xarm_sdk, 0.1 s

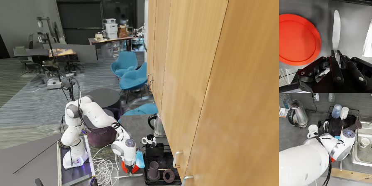R 324 -432 40, -4 -1 -100, -31 -95 3, 12. Camera 81 -1112 1205, 37 77 -51, 90 -43 0
arm.set_servo_cartesian([324.2, -431.7, 40.3, 178.5, 2.0, -18.0])
arm.set_gripper_position(118)

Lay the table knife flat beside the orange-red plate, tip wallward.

arm.set_servo_cartesian([338.5, -435.9, 28.1, 179.3, 0.7, -19.9])
arm.set_gripper_position(3)
